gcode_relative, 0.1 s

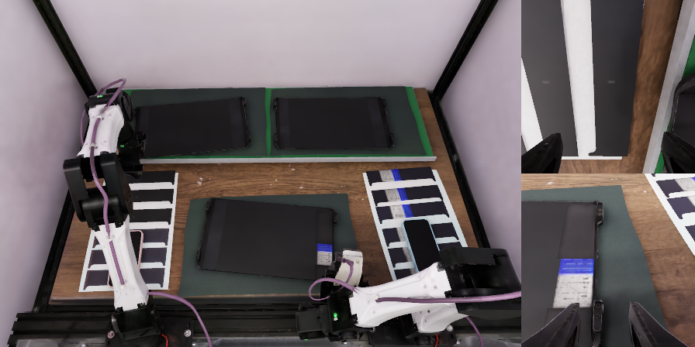R 131 -150 64, 82 -12 -56, -14 -99 2, 32. L 435 382 73, 0 -1 -100, 100 4 0, 65. Camera -161 38 953, 54 0 -84, -2 -100 -1

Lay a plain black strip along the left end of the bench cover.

T1 G91 G1 X-0.2 Y-0.5 Z0.1 A-0.2 B0.0 C0.0 S32.2
T2 G91 G1 X-0.3 Y0.0 Z-0.4 A-0.1 B0.3 C-0.1 S64.3
